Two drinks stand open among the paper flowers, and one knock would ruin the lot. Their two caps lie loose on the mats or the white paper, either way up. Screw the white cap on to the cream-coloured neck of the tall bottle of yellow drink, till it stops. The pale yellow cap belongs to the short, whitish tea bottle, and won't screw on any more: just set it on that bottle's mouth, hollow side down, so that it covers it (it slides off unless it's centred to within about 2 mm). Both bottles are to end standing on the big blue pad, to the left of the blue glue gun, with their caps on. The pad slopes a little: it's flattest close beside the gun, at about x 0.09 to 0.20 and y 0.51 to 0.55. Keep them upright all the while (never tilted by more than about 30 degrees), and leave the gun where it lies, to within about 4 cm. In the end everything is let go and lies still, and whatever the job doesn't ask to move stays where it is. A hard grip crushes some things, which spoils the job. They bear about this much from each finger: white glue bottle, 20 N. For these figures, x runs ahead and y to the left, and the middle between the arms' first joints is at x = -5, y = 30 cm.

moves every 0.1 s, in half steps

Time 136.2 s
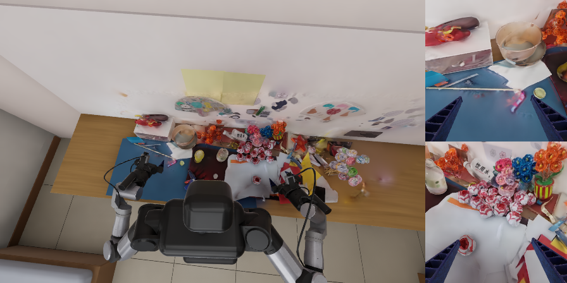C570 R593768294471559576593498537104e589711182 L411770323522560576595504469103e388741209

R480492507497492510460 L522500494492508501460
R459484515493484521460 L543500487482516499460
R440474524490478529461 L571496481474528500467
R426470529487472537480e547530571 L585496478470534500486
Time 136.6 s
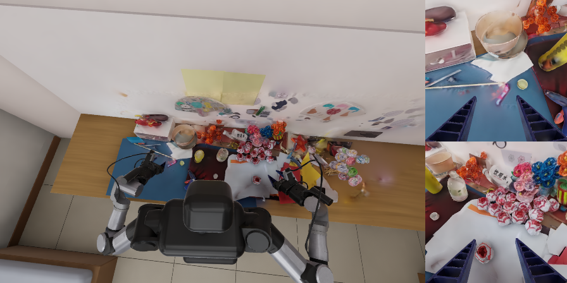C570 R583764297451556567586517548055e596711190 L422770319533571562589497455059e381737219

R420468532487468539493e546540585 L591494477468536500495
R420464536489470541500 L590496475466534500500
R420466534487470541500 L588496476466536500500
R420468532485468539500 L588496476464536499500
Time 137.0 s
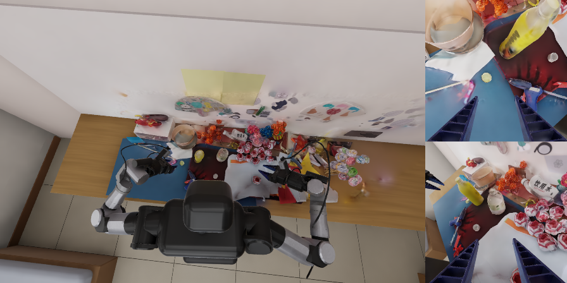C570 R565757303423542547563545563051e604717209 L442770313547583530575482436056e375732244

R420468528485468537500e518536607 L589504478472532500500
R418468524482468535500e506544608 L591512477480530503500
R413464512480464532500 L600532473494524502500
R412464500478460524500 L602544475508520503500
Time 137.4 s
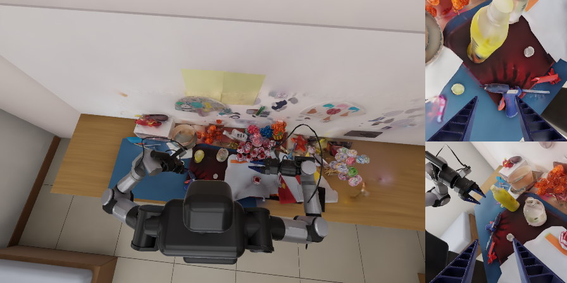C570 R547749306405526520532567567051e606723231 L461774309548586514562477425056e382734262

R411464492475456518500 L608554466512520503500
R409464487475454516500 L608556468516518503500
R407464485475456516500 L608558464518518503500
R409464485473456516500 L608558464518518503500
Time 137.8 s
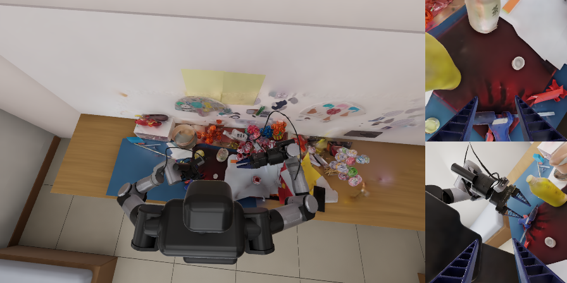C570 R528742303402514484502582558051e600727254 L483787303547586520553490416056e395745266

R415464486475456516500 L602554465516516503500
R417466488477458516500 L594554469514514503500
R439476492483472511500e453496570 L569540477510510503500
R462486495488482507500e475486544 L543526483506508502500
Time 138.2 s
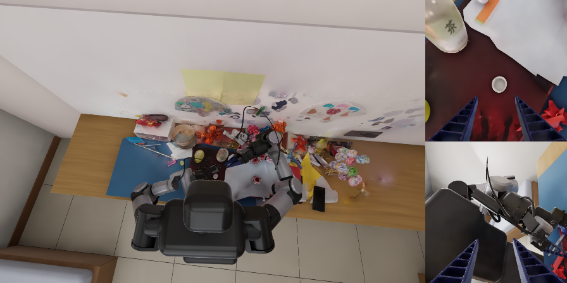C570 R514735301409500459481588543051e589729271 L499796298548585524546499411056e408753266

R486498497494492500500 L520512493
R494500498 L506504498
hold
hold
L504510502500500500494
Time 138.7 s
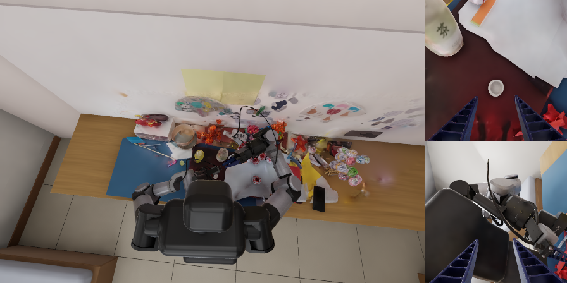C570 R512735300410499457480589541051e588728273 L501797298548584524545500411055e409754265

L506518504500500500494
L508528503500500500495
L510534503
L508538503
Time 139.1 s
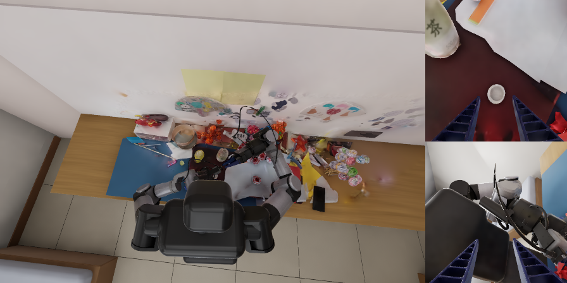C570 R512735300410499457480589541051e588728273 L503803299548584524545500411049e410755264

L508536503
L506526504
L504518502
L502510502500500502494
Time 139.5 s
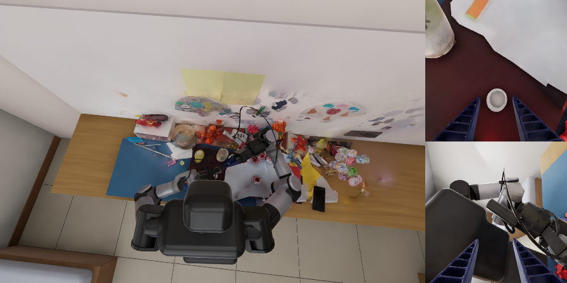C570 R512735300410499457480589541051e588728273 L504807300548584524545500411048e411756263

L500504498500500502494
L500500498500500500487
L500500500500500500487
L500500500500500500487
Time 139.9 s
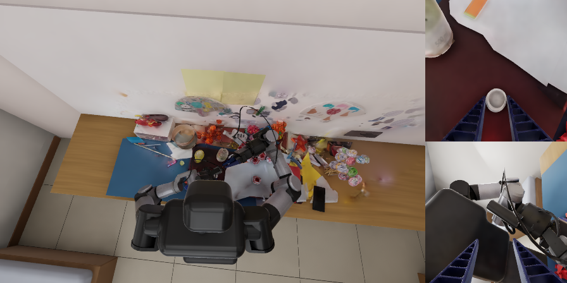C570 R512735300410499457480589541051e588728273 L504808299548585524545500411032e412756263

L500500500500500500487
L500500500500500500487
L500500500500500500487
L500500500500500500494
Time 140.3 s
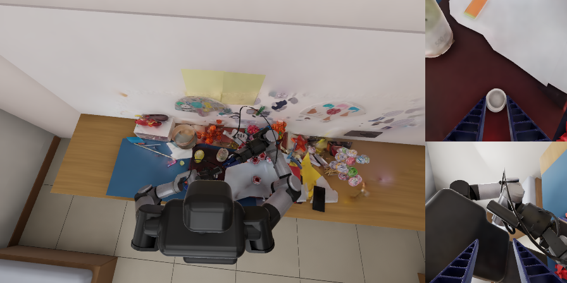C570 R512735300410499457480589541051e588728273 L504808299548585524545500411031e412756263

L500500500500500500494
L500470500500500498494
L500440500502500498504
L502418506511504489500
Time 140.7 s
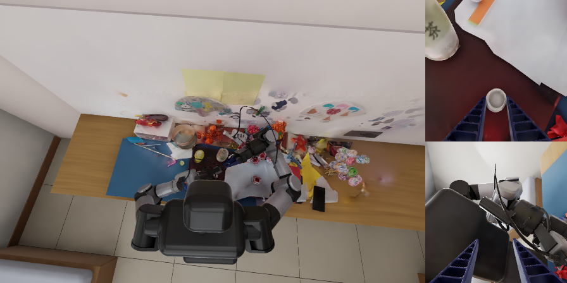C570 R512735300410499457480589541051e588728273 L504800299549583525545501410031e410755264

L506412504517506481500
L504422500522508472500
L506430500528510466500
L502438498528510466500
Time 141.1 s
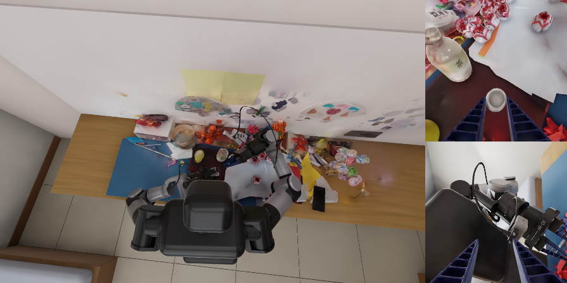C570 R512735300410499457480589541051e588728273 L506784300567565535539508408031e400753257

L504438498530512466500
L502440500530512466500
L500442500528510466500
L498442500528510466500
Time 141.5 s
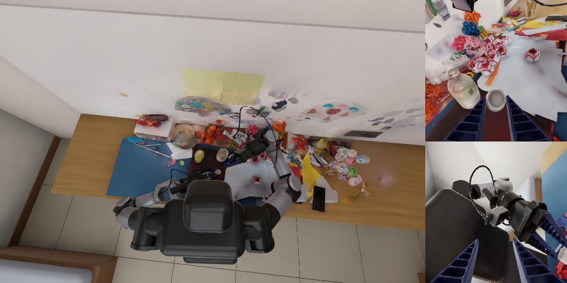C570 R512735300410499457480589541051e588728273 L507769300585536539534519408031e388747247

L498444500528510466500
L496444498528510466500
L496444496530510466500
L496446496530510466500
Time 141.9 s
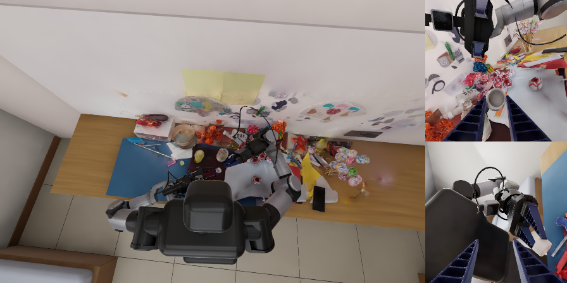C570 R512735300410499457480589541051e588728273 L507755299593502536534530411031e383742244

L496446496530512466500
L496444496532512466500
L498444496532510466500
L500446496528510466500
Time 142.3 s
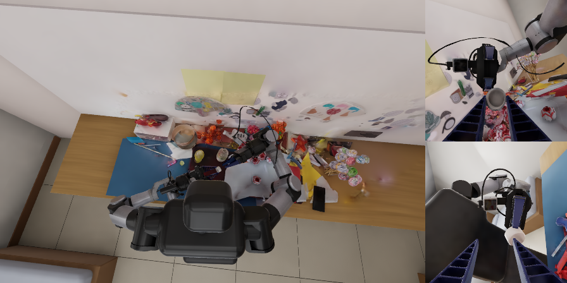C570 R512735300410499457480589541051e588728273 L506742298592470525536540416031e384743249

L498446496528510468500
L498462498521508478500
L500478500513506487500
L502490500506502494500
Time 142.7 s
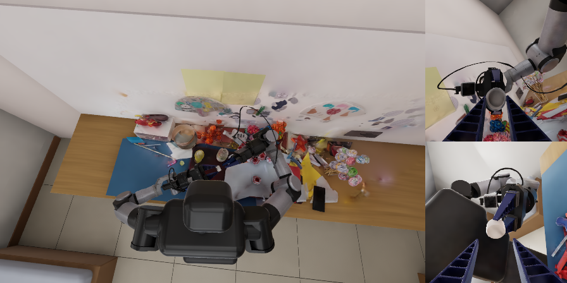C570 R512735300410499457480589541051e588728273 L506734297587454515538546420031e388745254

hold
hold
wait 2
R492500497500500502496
R483498493
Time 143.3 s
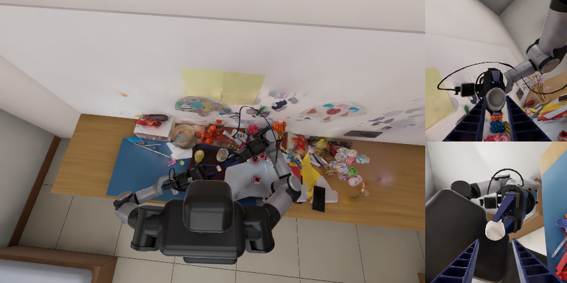C570 R511735300410499457479589541049e588729272 L506734297587453515539546420031e389746254

R475498486
R471500484498500502500
R477500486
R485502489498500502500e510492495
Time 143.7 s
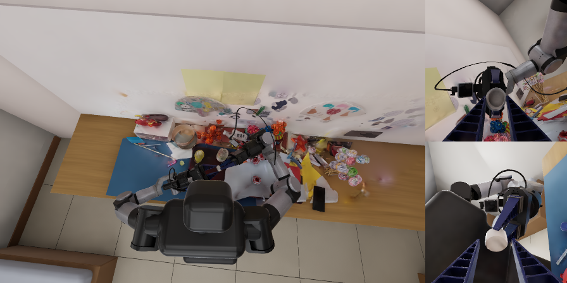C570 R506735298410497457478588541048e588730271 L506734297587453515539546420031e389746254

R492502495498500502460e510488499
R498504496498500498460
R500500498500500500468
R500500498500500500470
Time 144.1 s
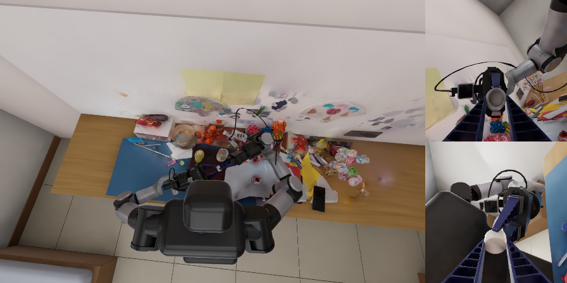C570 R506735298410497458478589541031e589728271 L506734297587453515539546420031e389746254

R500500498500500500470
R500500498500500500470
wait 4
L500500500500500500520
L500500500500500500520
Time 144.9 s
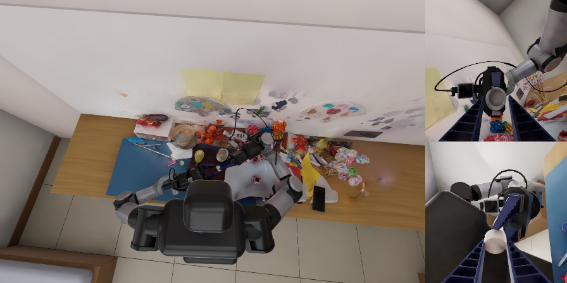C570 R505735297410497458478589541031e590728271 L506734297587453515539546420043e388746254

L498500500500500500512
hold
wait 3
L492500497
L485500493
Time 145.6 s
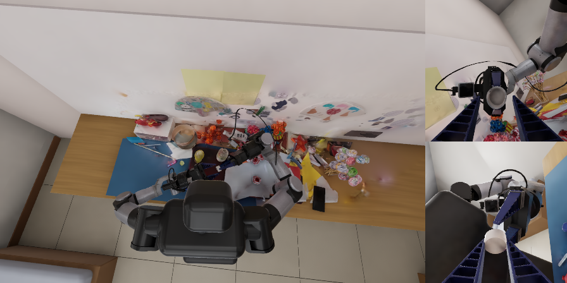C570 R506735297410497458478589541031e590728271 L505734297587453516539546420049e388745253

L461506489496498500500
L441512488492496503500
R494498502508498495490 L426538509479490510540
R486496503516498493490 L422558530465482515540
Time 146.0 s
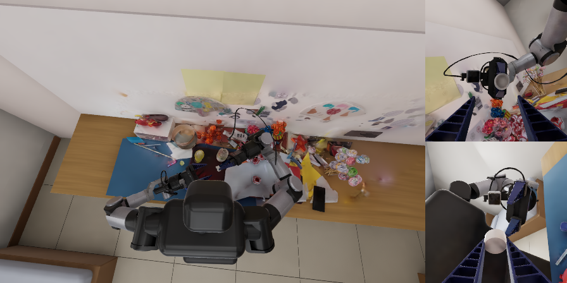C570 R505735297410499457479588542031e589728271 L494738297588458522541541418064e380739247

R472492504529498486490e511460517 L421578544457478517539
R464492503541496479490e512450523 L421586550453476519520
R460490499546492477490 L422594552453476521508
R456490501546490477490 L423592548453476519500
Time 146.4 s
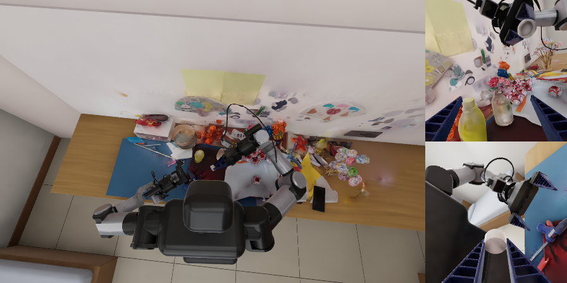C570 R497734299413526458491574567031e590718277 L475759308585486551553516417103e373730237

R456492503548488474490 L427592545455476519500
R456498501546486475490 L433588541457478519500
R458500501542484477490 L452562530469484512500
R460500501540482477490 L469538518482490507500
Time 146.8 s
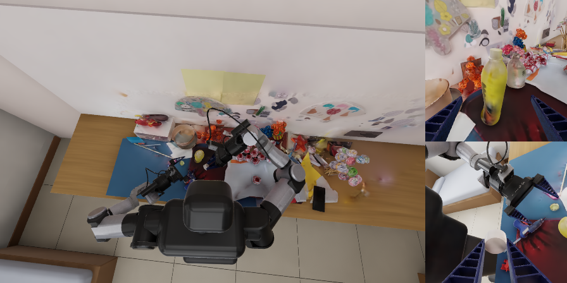C570 R489734300424555464495550586031e586709284 L463775316577510563563501422103e371725234

R470498500529488484490 L487518509492496505500
R480498497517492489490 L494506504
R492502499508496493490
hold
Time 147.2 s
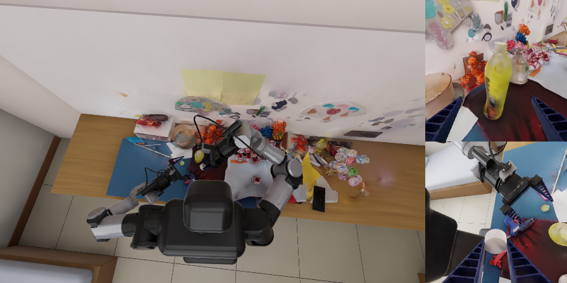C570 R485734300430563467494540591031e582704288 L462776317576513563564501423103e371725234

hold
hold
L513508511
L528514520
L542520531
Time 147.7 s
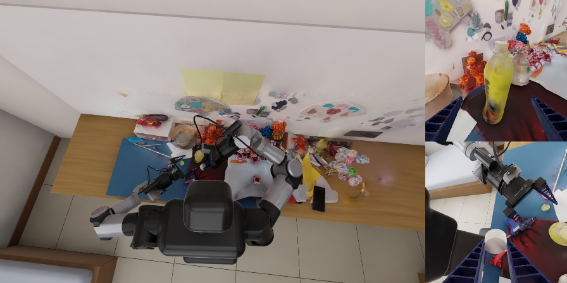C570 R485734300430564467494540591031e582704288 L466778320576513563564500423103e373730236

L551524538
L553522542
L551522540
L538518529
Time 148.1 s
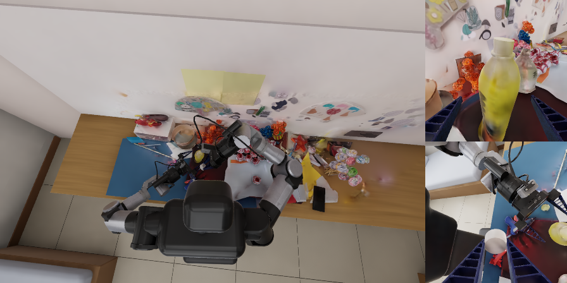C570 R485734300430564467494540591031e582704288 L476782328576513563564500423103e380739242

L525514518
L513508509500500500460
L504504502500500500460
L502502498500500500460
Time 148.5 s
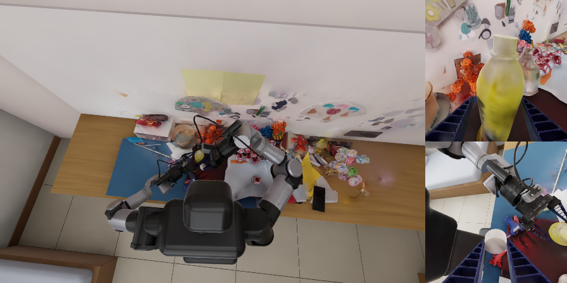C570 R485734300430564467494540591031e582704288 L478784330576513564564500423063e382742244

L502502498500500500460
L502502498500500500460
L502502498500500500460
L502502500500500500460
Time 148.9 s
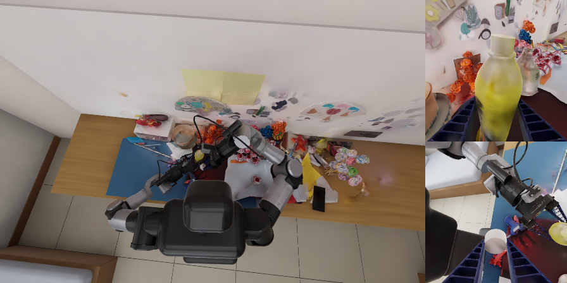C570 R485734300430564467494540591031e582704289 L478784330576513564564500423056e382742244

L500502500500500500460
R492498501510496495490 L498496498
R484496503517490491490 L498490498
R474492500523484484490 L491474489
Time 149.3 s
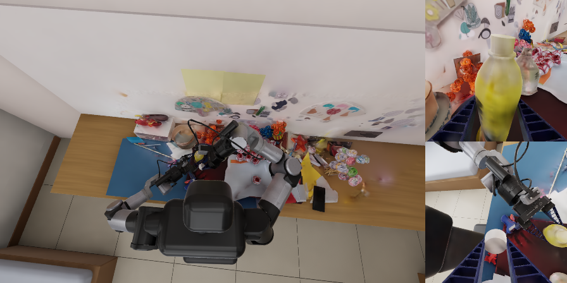C570 R483734300436570469491532594031e578701291 L477783329576514564564500423055e381741242

R470494504527482480490 L485460483500500500490
R466498504528478478490 L477450464498500498490
R466504504528478476490 L468450448496498498490
R466514504528476476490 L463466428492498501490
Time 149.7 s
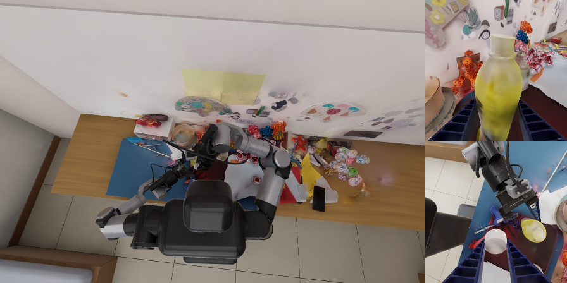C570 R476734301453585477479514597031e564692298 L471777320575517564565497424055e376734233

R466522504528476474490 L462474417492498501490
R466532504526476474490 L468482420492498501490
R466536504524474474490 L475482432492498499490
R472540504520476476490 L485484455
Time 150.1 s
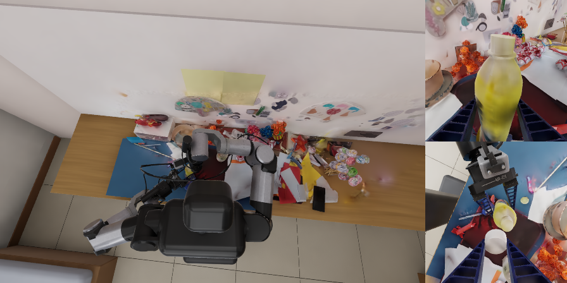C570 R469741302474596487462502592031e547686301 L464775304574523563566492426055e371723221

R474540504517478479490 L492486473498498498490
R482532503511486483490e447476494 L497486490
R486522503507492487490e463474493 L502488498
R494510504506496494490 L504490502
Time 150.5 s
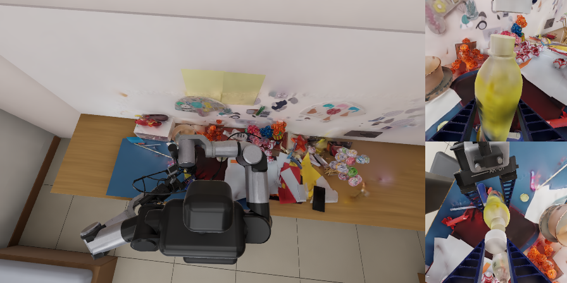C570 R466747302486599493453500588031e536683300 L463775302573524564567491426055e371720218

L504490504
L504488504
L504488504
L502492502
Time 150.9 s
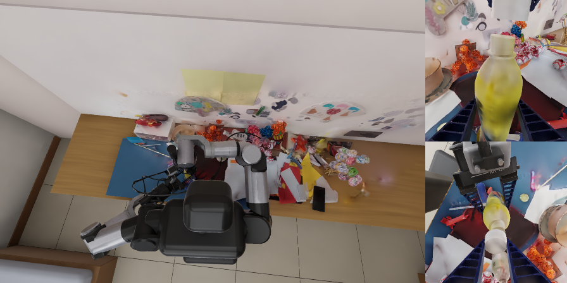C570 R466748302486599493452499588031e536683300 L464774302573523564567492426055e371720218

L502496502
L502496502
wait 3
R500500504
R498504506
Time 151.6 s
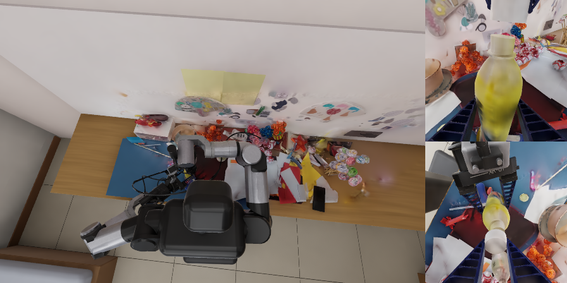C570 R466748303486599493452499588031e536683300 L464774302573523564567492426055e371720218

R498510504
R498514498
R498516496
R498516496e500496500
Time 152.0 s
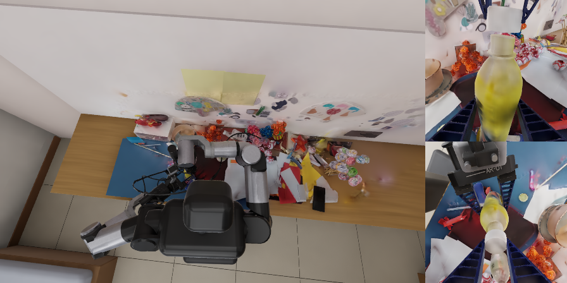C570 R465750303486599494453499588031e535683300 L464774302573523564567492426055e371720218

R498516496e500494500
R500514500
R498514498
R498516496
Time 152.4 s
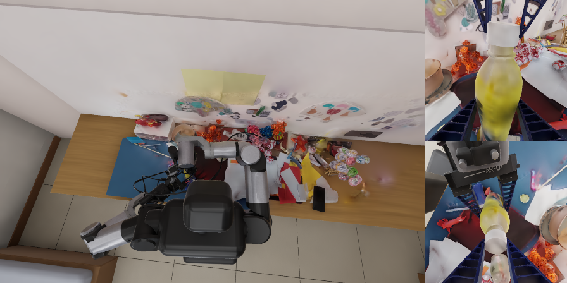C570 R465752303486599494453499588031e535683300 L464774302573523564567492426055e371720218

R498516496
R498514496
R500514496
R500512496494528498490 L500496500
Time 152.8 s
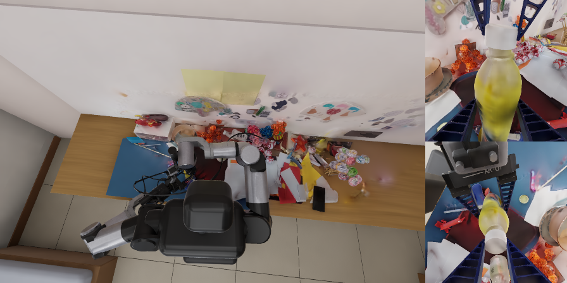C570 R464754303485599494457499590031e535684300 L464775302573524564567492426055e371720218

R502512496490556495490 L500494500
R502510494488562495490 L500494502
R502510496490562495490 L502492504
R502510494489564493490 L502492504
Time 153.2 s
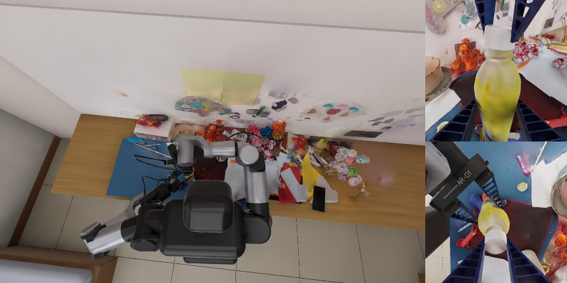C570 R464754303484599494497505600031e535684300 L463775301573524564567492426054e371720218

R502510494489564493490 L502494504
R502510494488562495490 L502494502
R502510494488562495490e500516502 L500494502
R502508494488562495490e500516502 L502494502
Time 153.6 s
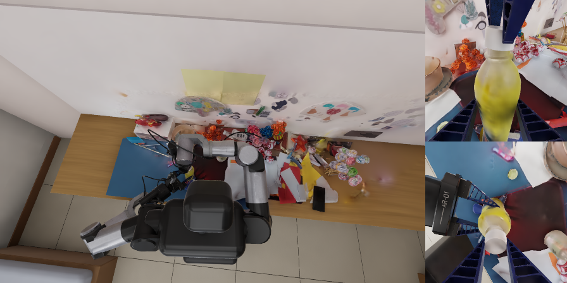C570 R464754303485599495545511588031e534684300 L463775302573524564567492426054e371720218

R501508492488562495490 L502494502
R501508492488562495490 L502494502
R501510492488562495490 L502494502
R501510490488564495490 L502494502
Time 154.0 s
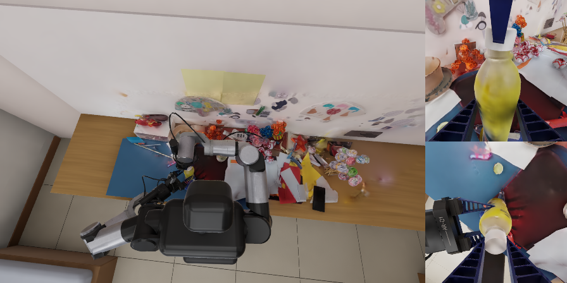C570 R464754303485599495585515550031e535684300 L463775302573524564567492426054e371720218

R501508492488562495490 L500494502
R501508490488560495490 L502496502
R501508490488562495490e508512503
R501508490488562495490e510514503
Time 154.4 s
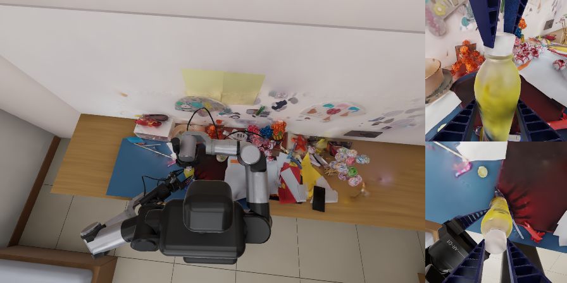C570 R464755304486599495599514502031e537684300 L464774302573523564567492426053e371720218

R501506490488562497490
R501506490488562497490
R499508490488562495490
R499508490488560495490 L500504498
